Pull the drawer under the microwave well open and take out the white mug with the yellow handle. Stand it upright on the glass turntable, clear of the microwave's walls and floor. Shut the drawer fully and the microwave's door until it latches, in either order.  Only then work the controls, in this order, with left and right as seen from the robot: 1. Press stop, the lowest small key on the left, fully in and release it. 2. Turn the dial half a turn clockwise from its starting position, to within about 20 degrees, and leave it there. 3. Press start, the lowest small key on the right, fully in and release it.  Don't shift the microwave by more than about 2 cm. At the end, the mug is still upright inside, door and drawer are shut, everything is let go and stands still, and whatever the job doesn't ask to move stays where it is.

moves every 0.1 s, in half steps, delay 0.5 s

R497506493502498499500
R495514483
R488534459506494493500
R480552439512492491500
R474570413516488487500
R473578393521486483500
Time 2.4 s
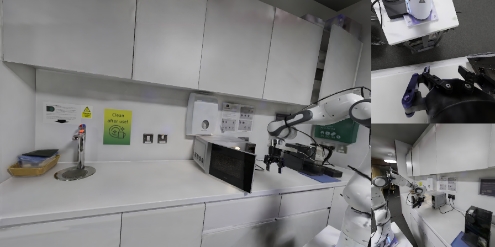C505 R655590484492594466403485482088e693484399

R475582383523486482500
R476582378525486482500
R478582380526486483500
R480582383526486483500
R482580389526486483500
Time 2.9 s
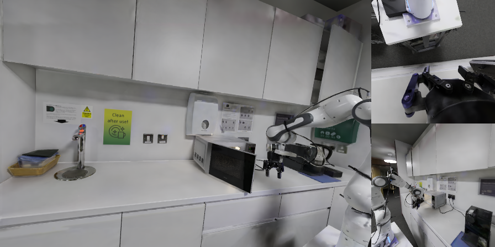C505 R651598476497595468403489477088e693484397

R482580395526486483500
R481574409528486483500
R479568420527484481500
R477560442529482480500
R472556457528482478500
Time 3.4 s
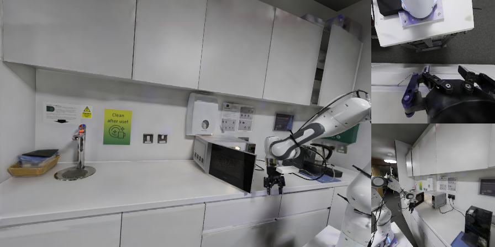C505 R644615455510597479406502466088e694484388

R470550478528480478500
R468546489526480479500
R464536508527478476500
R460528524527478476500
R457522538528478474500
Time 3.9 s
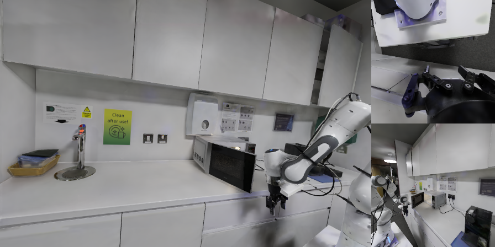C505 R639628438524597496412520456088e690484386

R460516546528478472500
R458514551529478469500
R459512553529478469500
R458514551531478470500
R456514547531476470500
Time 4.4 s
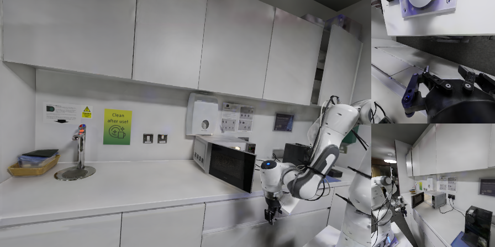C505 R635635437537591519425541449088e680485393

R456514546531474470500
R456514546531474470500
R456514547534474472500
R457514549534476472500
R458514551534476472500
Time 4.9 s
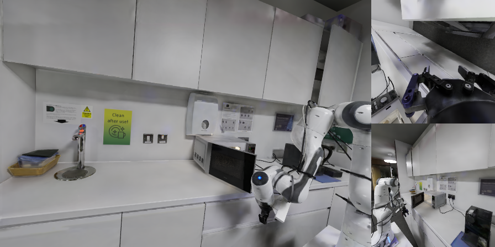C505 R630636445547577542444563447088e668489406

R458514551534476472500
R458514551534474472500
R458514551534474472500
R461514548532476472500
R464512544531478475500
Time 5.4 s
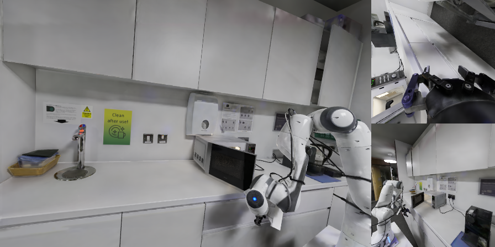C505 R624637453550558565467582453088e654498415

R468510539528480478500
R470508533525482482500
R472506528520486486500
R475502525517488489500
R480500521514490492500
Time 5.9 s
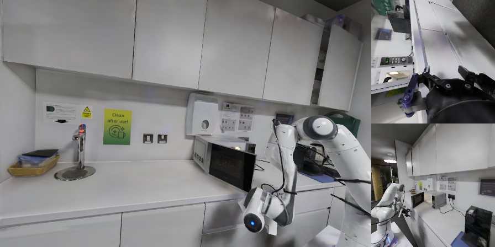C505 R619639461546535582490594466088e641509419

R485498517510494494500
R487496511509496494500
R488496509506498498500
R490496506
R491494506
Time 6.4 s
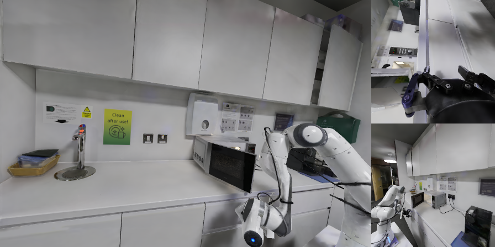C505 R615641466540520590503597477088e633517419

R492494507
R493496505
R495498504
hold
hold
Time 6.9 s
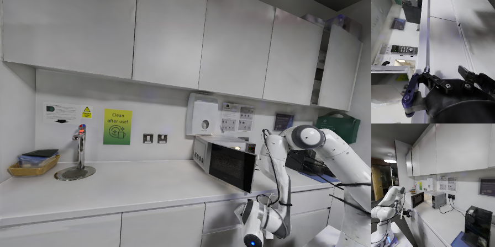C505 R614641467539517591505598480088e632519419

hold
hold
hold
R500502504
R498504507
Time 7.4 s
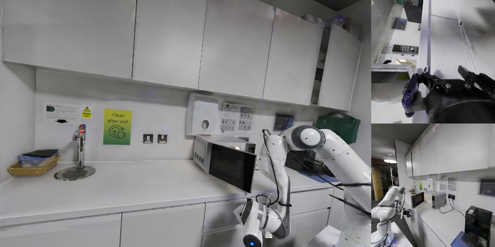C505 R613640468538515591505598481088e631520419

R496506510
R496510512
R494512513
R497512514
R495512515
R494508517
R494508517
R493506520
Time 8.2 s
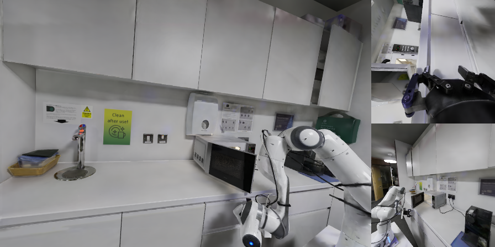C505 R613641469538515591505598482088e631520419

R493510520
R494512522
R494518524
R492520529
R491526532
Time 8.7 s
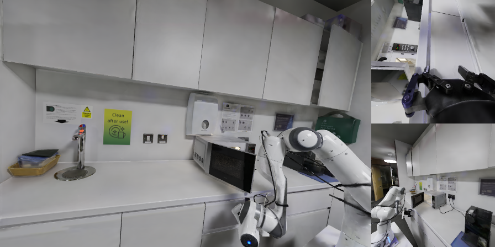C505 R612641472538514592506598483088e630522420

R492532533
R492548529
R493566526
R496582517494500502500
R497598510493500503500
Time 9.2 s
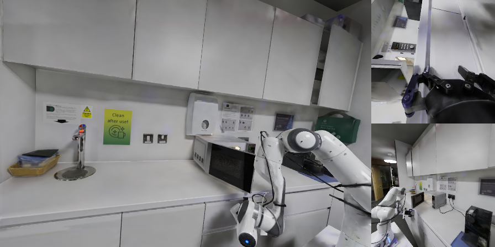C505 R611642475538513592506598483088e630523420

R504600488489500504500
R509602468485500506500
R516602448481500507500
R521604429480500508500
R531604404480500508500
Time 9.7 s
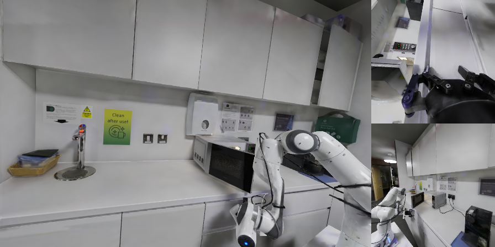C505 R611642475538509592508599487088e629525420

R530604407479500506500
R536604389477502507500
R530604402475502508500
R534602390468502506500
R536600380463502504500
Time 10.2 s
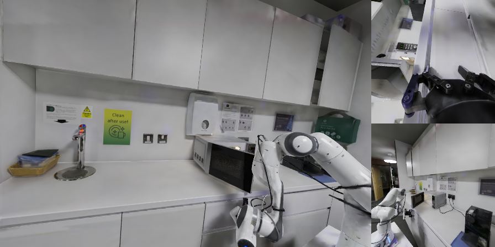C505 R611642475538505592509599491088e627527419

R532600395461502505500
R530598402462502507500
R531596393459502505500
R536594380455502505500
R533594392457502506500
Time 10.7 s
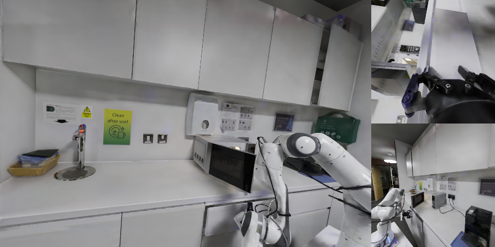C505 R614642466538503593510599492088e625527416

R533592392457502504500
R534590385455504505500
R539588375452504504500
R532588391457504504500
R532586395456504502500
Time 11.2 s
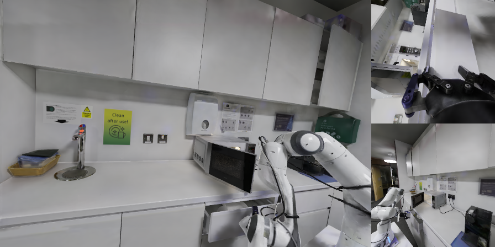C505 R618642455538508592512598487088e626525414

R535582387455504501500
R538580378452504499500
R538580379452504499500
R538578378452504499500
R536576385455504501500
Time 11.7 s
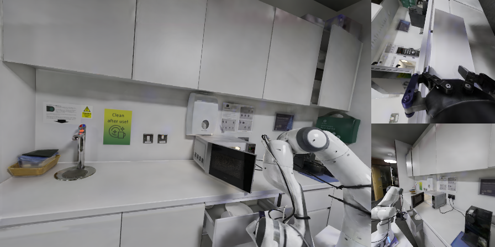C505 R622642443538514591514597479088e627521411

R533574394455504501500
R528574407460506501500
R525574417460506501500
R524574424461506500500
R521572429464506501500
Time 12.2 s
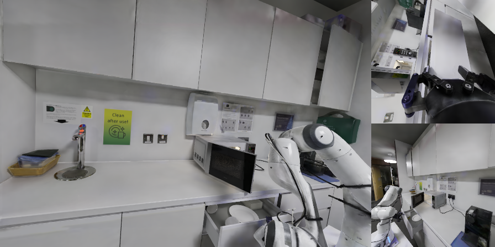C505 R626642431539522590516594470088e629518408

R522572431464506501500
R520572432464506501500
R522572431464506501500
R522572431465506503500
R520572436467506502500
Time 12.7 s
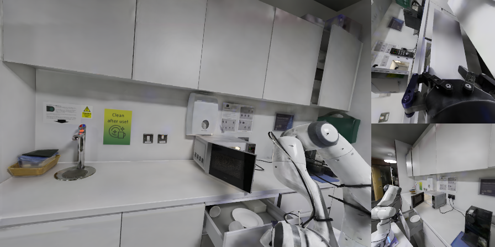C505 R628642423539527588518592464088e630516406

R518572441467506502500
R517572446468506502500
R516572448469506504500
R515572451469506504500
R515572451469506504500
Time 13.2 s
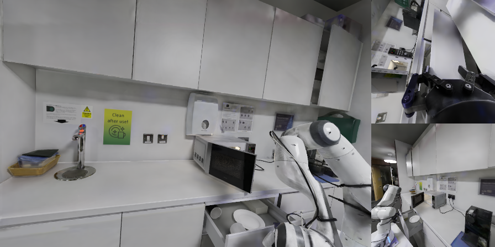C505 R629642419540529587518591462088e630515405

R515572451469506504500
R515572451469506504500
R515572451469506504500
R511536468469506504500
R506502483469506504500
R499476481468512511500
R492450480469518519500
R481436480471528529500
R476426484476534537500
R474428489478540541500
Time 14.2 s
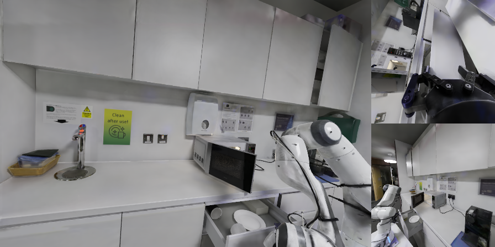C505 R630642418540530586519590460088e632514405

R475432491479542545500
R475436491479542545500
R475438491480542547500
R474444495480542547500
R472448500482542548500
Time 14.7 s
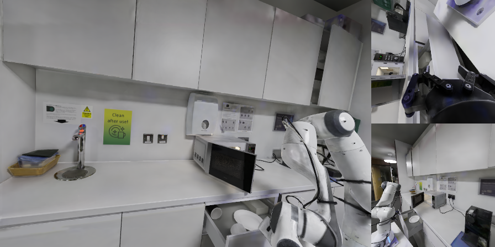C505 R625636414547549573501583444088e644502406

R470456510482544548500
R468466517484544547500
R466478528483544545500
R463486538483544545500
R460496546482546546500
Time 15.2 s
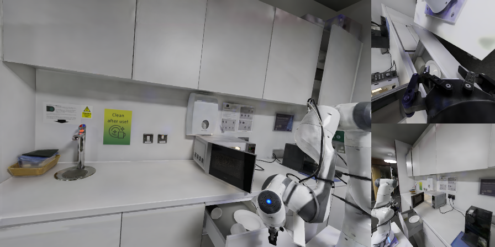C505 R616626411548571551464569438088e662491399

R456502552482546546500
R456510556482546546500
R454516557483546543500
R454532557484542541500
R453544555483540539500
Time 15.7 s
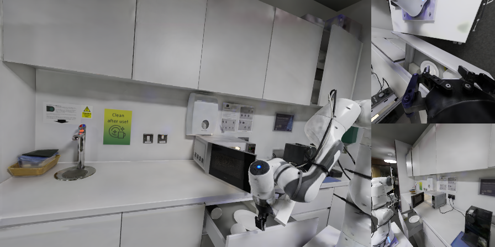C505 R607622413538588529431548445088e673486392

R458566547485536532500
R460582541485532527500
R465588531487528520500
R468588528490524517500
R470576523492522512500
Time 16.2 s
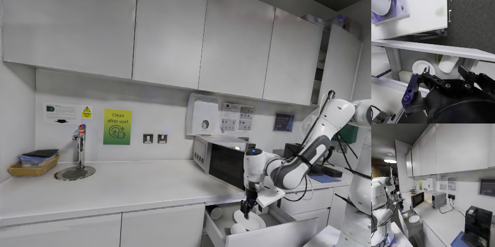C505 R597624424518598511410521463088e675486395

R471564520494520511500
R474544517495516509500
R478530511497512508500
R483516507500510504500
R488506503501510504500
